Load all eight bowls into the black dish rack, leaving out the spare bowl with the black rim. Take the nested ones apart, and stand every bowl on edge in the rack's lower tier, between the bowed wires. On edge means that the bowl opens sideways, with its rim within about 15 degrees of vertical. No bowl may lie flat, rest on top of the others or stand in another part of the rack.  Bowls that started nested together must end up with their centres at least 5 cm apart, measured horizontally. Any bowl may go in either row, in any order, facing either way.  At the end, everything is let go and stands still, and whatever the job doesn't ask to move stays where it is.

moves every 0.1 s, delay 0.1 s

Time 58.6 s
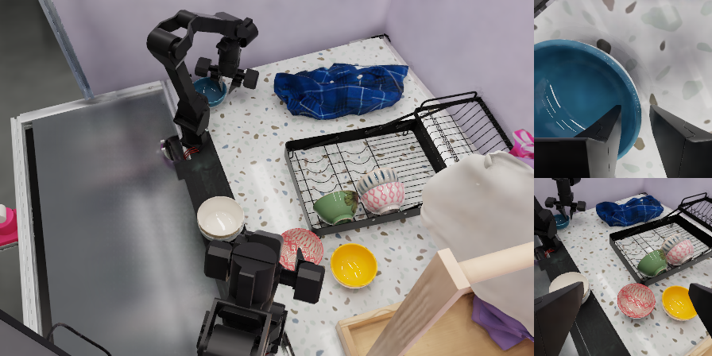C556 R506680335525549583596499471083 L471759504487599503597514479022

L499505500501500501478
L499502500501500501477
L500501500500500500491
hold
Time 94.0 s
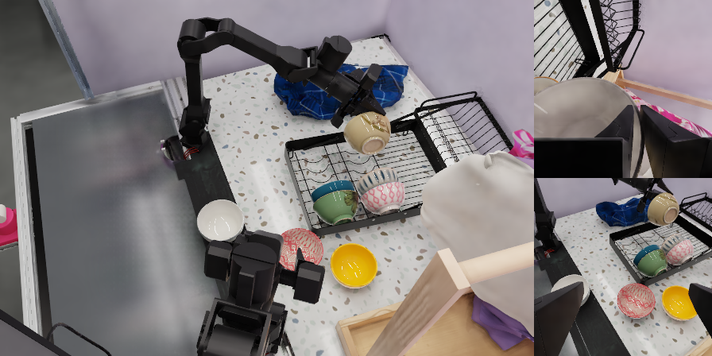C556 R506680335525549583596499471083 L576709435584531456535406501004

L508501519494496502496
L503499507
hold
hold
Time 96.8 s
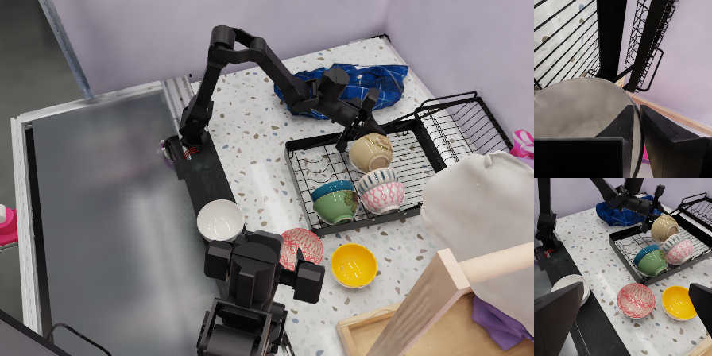C556 R506680335525549583596499471083 L581731435587523457534408520004

L500508500491500496496
L499507500493500497496
L500505499499500498496
L500504496503499498496
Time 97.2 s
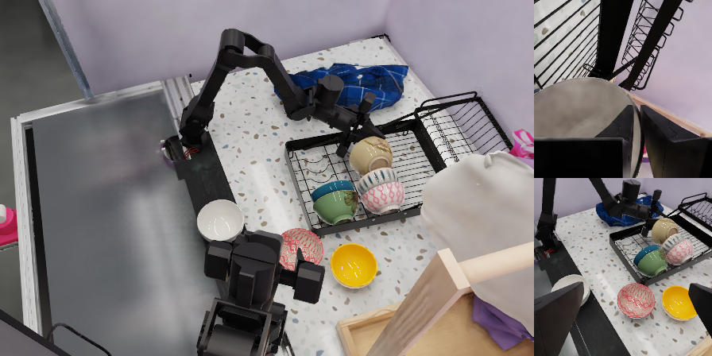C556 R506680335525549583596499471083 L581734434588515455530409529004

L500504497503499499496
L500504498503499500496
L500504499504498500496
L500505498504498501496
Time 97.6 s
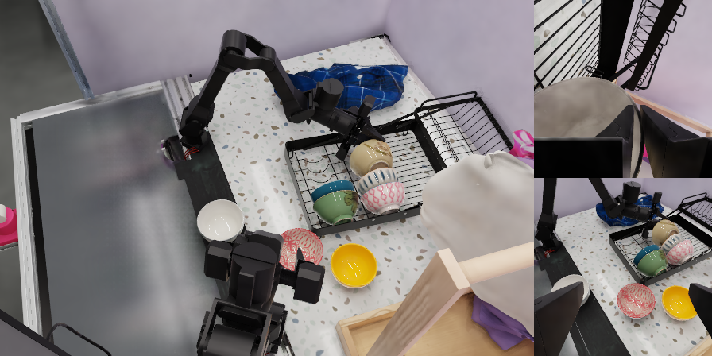C556 R506680335525549583596499471083 L581735433589515456528407525004

L501504499505498502496
L501505500506497504496
L501503501504497504496
L500502502506497503496
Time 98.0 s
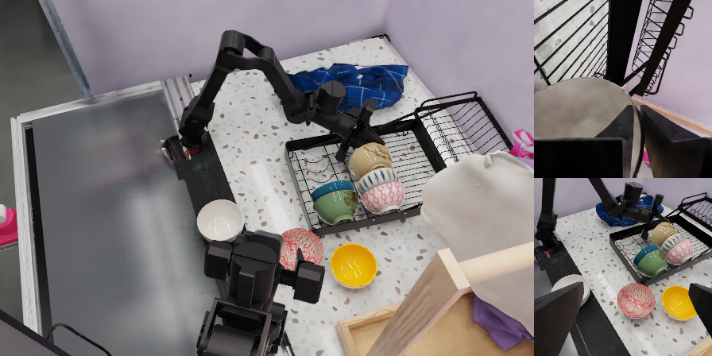C556 R506680335525549583596499471083 L582737433589522460531407519004

L500503502508498504496
L500503503509498504496
L500504503510498504496
L501502500508498504496
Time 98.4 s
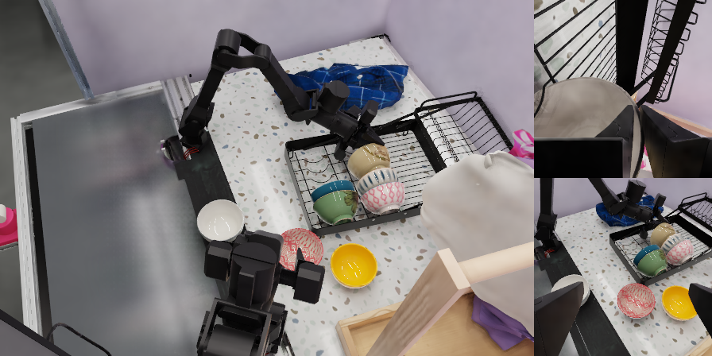C556 R506680335525549583596499471083 L582739433589531465536407509004

L501501497506497504496
L501501498506496503496
L501501498506497503496
L501501499504498502496
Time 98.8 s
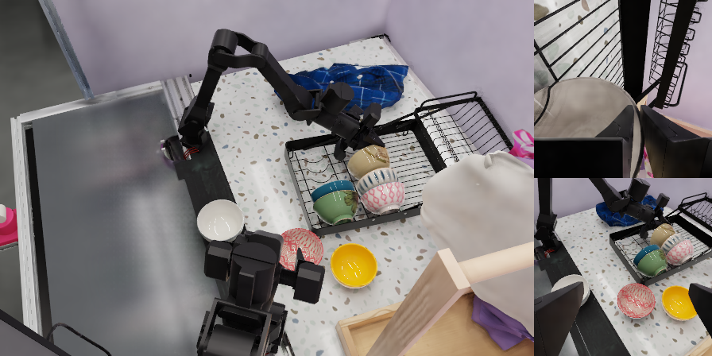C556 R506680335525549583596499471083 L582739432588537471540408502004

hold
L500502501
L500502501
L500502501
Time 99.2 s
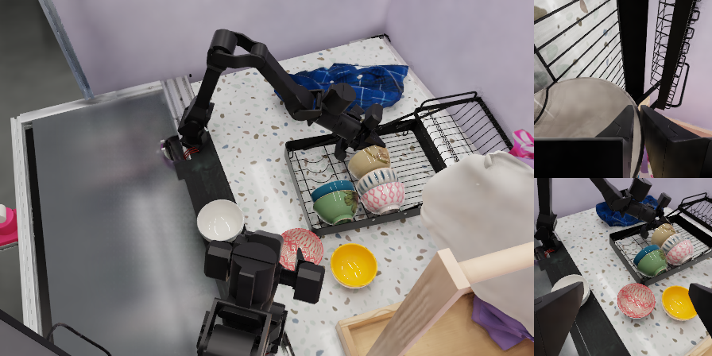C556 R506680335525549583596499471083 L582739432588539473540408500004

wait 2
L500500500500500500519
L500500500500500500519
L498499502500500500517
L497497502
L495495504
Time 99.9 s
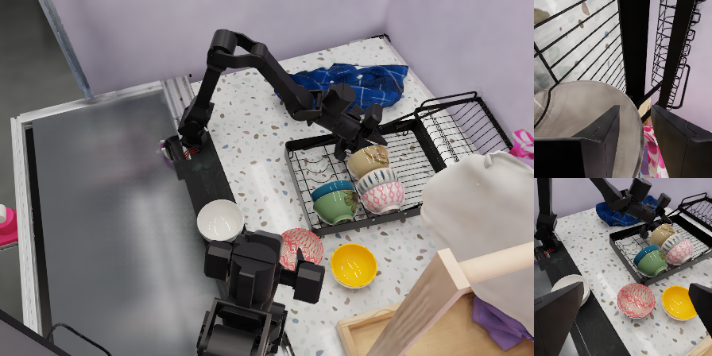C556 R506680335525549583596499471083 L582739433588539473541409500024

L495492506
L494486506
L494482505
L496473502
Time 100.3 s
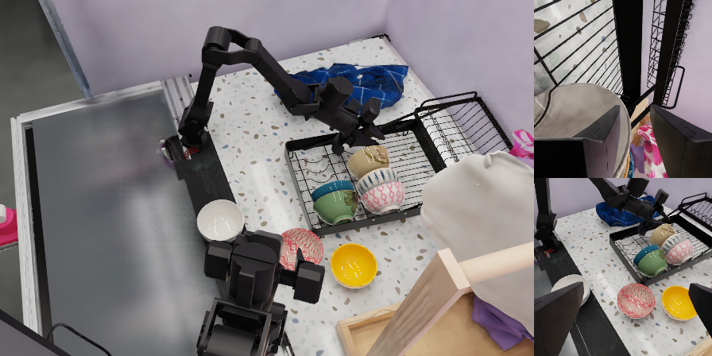C556 R506680335525549583596499471083 L580736435588539474541409500023

L498467501
L499477500
L499491499
hold
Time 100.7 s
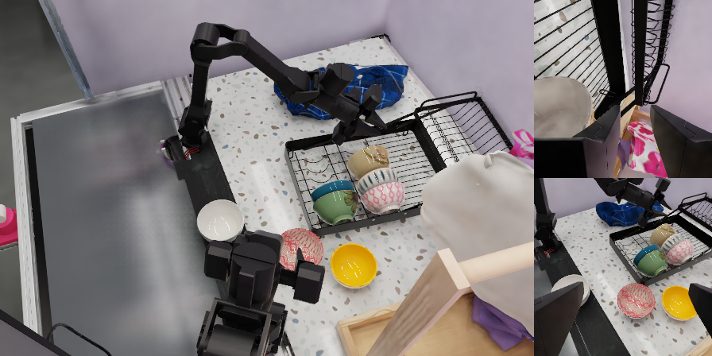C556 R506680335525549583596499471083 L580726436588539474540408500023

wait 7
L499500497501501500500
L494500488504504499500
L485501474507508498500
L476501462511512498500
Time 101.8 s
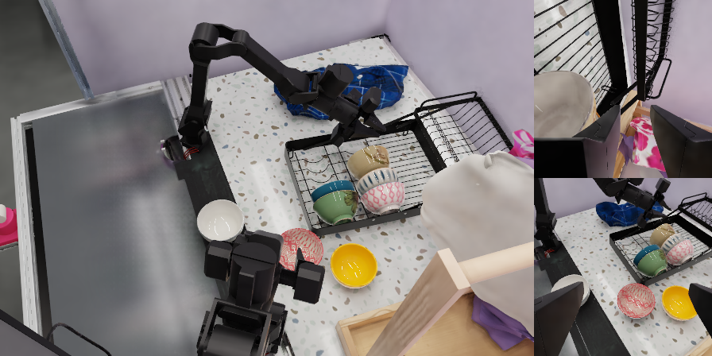C556 R506680335525549583596499471083 L577726432587539471540408496023

L468501453514515497500
L460501446517518495500
L451503442519522493500
L442504442521524492500
